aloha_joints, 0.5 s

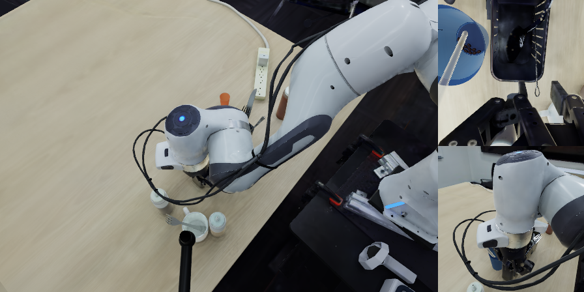R joints 28 32 17 -107 -15 136 -43, 463 432 129, 1 -4 -100, -100 -9 0, 32. Camera 211 593 921, 32 -32 -89, -69 -72 0
[0.487, 0.552, 0.292, -1.863, -0.258, 2.366, -0.747, 0.37]

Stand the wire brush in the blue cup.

[0.480, 0.552, 0.297, -1.865, -0.250, 2.368, -0.756, 0.00]
